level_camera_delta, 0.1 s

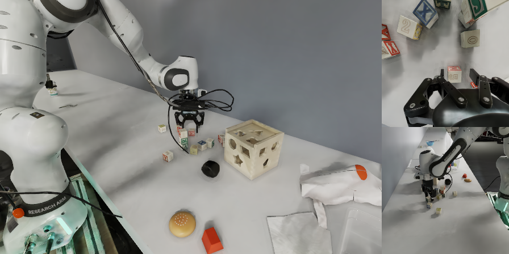R -19 436 808, 0 100 -2, -100 0 8, 63. Camera 460, -2 46 89, 100 4 0

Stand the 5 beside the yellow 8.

R506507503501498499499
